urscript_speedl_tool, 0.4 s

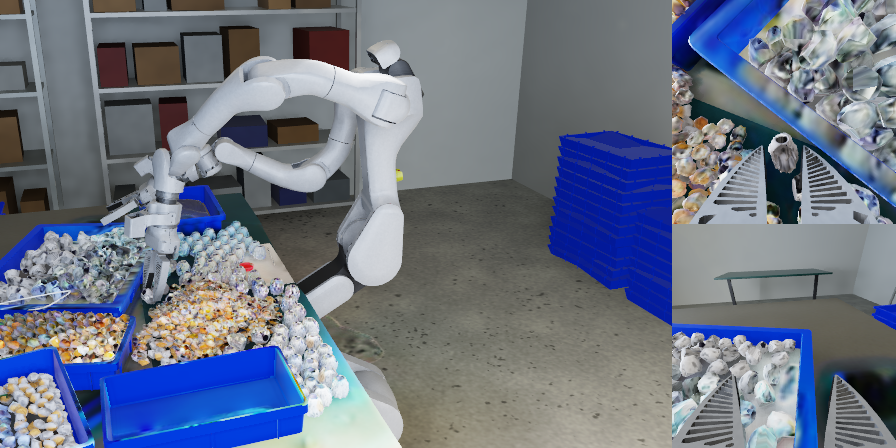R -682 698 1995, -87 46 -17, -17 3 98, 119. L -469 782 1638, -19 97 -16, -64 0 77, 47. Base. Camera 816, 0 34 94, 100 0 0

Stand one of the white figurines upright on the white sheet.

speedl(in_tool([0.000, 0.000, 0.000, 0.00, 0.00, 0.00]), a=5) # right
rq_move(2) # right
speedl(in_tool([-0.005, -0.003, 0.028, 0.01, 0.00, 0.00]), a=5) # left
rq_move(166) # left
set_base([0.000, 0.000, 0.000])
